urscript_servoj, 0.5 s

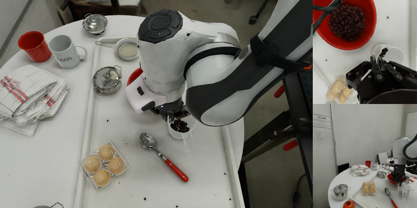R joints 8 39 -2 -119 6 153 -75, 543 64 78, -8 2 -100, -97 22 9, 7. Camera 567 308 645, 2 -45 -89, -100 -5 0
servoj([0.1479, 0.6844, -0.0391, -2.0743, 0.1002, 2.6702, -1.3162])
rq_move(235)

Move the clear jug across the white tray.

servoj([0.1508, 0.6356, -0.0432, -2.0942, 0.0962, 2.6408, -1.3130])
rq_move(255)
